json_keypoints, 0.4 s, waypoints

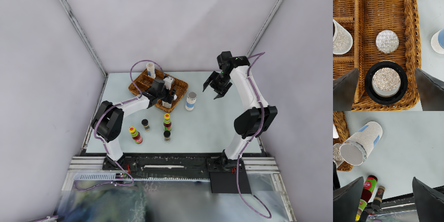R 361 -225 224, 26 6 -96, -58 -79 -21, 70. L 425 25 123, 69 -46 -57, -55 -83 0, 82. Camera -119 10 848, 50 3 -87, 1 -100 -2
{"right": {"points": [329.8, -232.9, 340.1, 386.9, -189.6, 233.8, 334.8, -260.7, 215.1]}, "left": {"points": [342.8, 79.5, 191.4, 397.1, -17.5, 123.5, 453.3, 67.3, 123.5]}}

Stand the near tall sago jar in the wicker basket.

{"right": {"points": [319.7, -247.4, 339.2, 381.0, -204.7, 234.0, 323.1, -277.2, 213.7]}, "left": {"points": [329.1, 71.6, 247.6, 394.8, -21.6, 184.3, 443.9, 67.8, 185.9]}}
